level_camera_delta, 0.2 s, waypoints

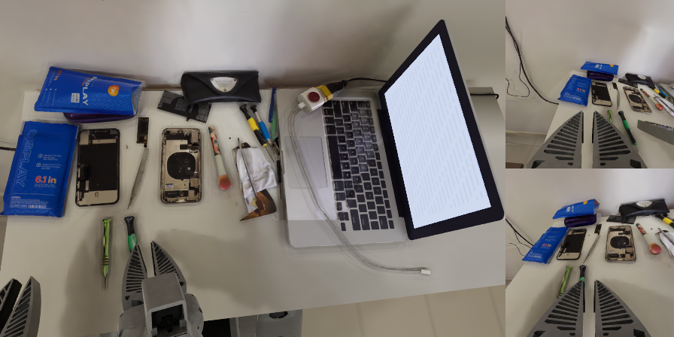R -95 563 50, -31 66 68, 95 19 25, 17. L -243 513 -5, -1 46 89, 98 -17 10, 17. Camera 609, 13 93 33, 99 -13 0

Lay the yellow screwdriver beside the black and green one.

R528493543501495497501 L500500500500500500501
